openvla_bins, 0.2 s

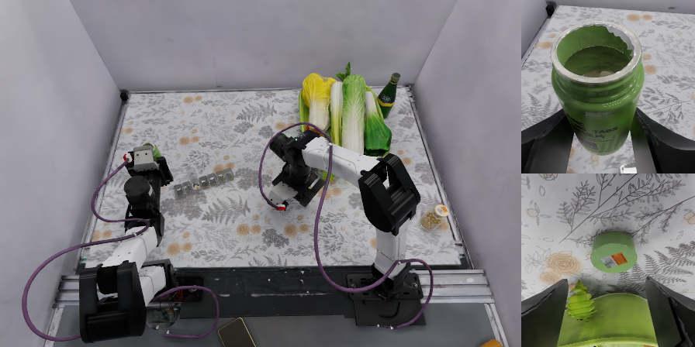R 136 36 1012, 4 52 85, -77 -53 36, 70. L -312 -36 959, -15 -81 57, 99 -14 6, 49. Camera 950, -2 -51 -86

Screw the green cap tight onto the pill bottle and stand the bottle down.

129 126 129 127 121 116 192 128 128 128 128 128 128 18
